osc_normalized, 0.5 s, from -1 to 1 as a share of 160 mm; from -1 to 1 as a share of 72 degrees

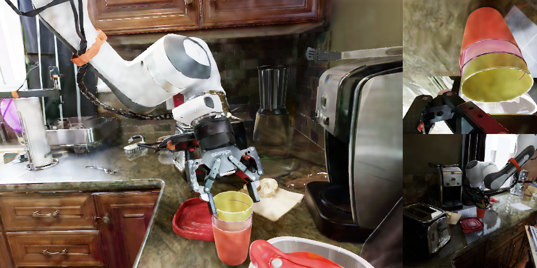R 485 -89 113, -10 -53 -84, 97 -23 3, 82. Camera 231 -399 365, 51 82 -27, 84 -54 -5

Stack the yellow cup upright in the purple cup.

[0.022, 0.123, 0.320, 0.000, 0.000, 0.000, -1.00]
